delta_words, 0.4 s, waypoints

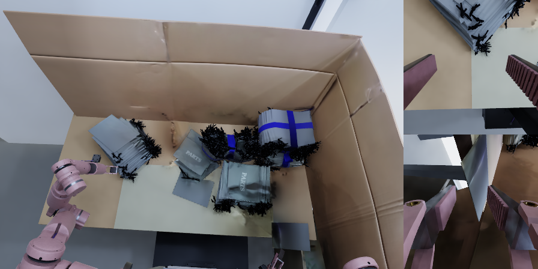R 368 1245 10, 55 38 74, 22 -93 31, 40. L -393 1035 336, 4 96 28, 100 -2 -7, 81. Camera 1264, 1 90 44, 100 -1 0

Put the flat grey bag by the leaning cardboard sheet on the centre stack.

R right 16 down 12 away 33 tipaway 3 ccw 1 tipright 2 open 1 L right 0
